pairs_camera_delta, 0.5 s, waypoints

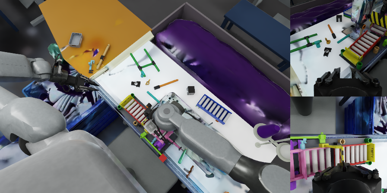R 14 105 960, -21 12 97, -69 -73 -6, 3. L -255 -47 1016, 74 22 63, 2 94 -35, 26. Camera 1086, 0 -34 -94

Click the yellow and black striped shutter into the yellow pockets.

R: position x=+3 y=+7 z=+10 rotation rx=-0.4 ry=+0.4 rz=+0.1 grip=-3 | L: position x=+0 y=+0 z=+0 grip=+1
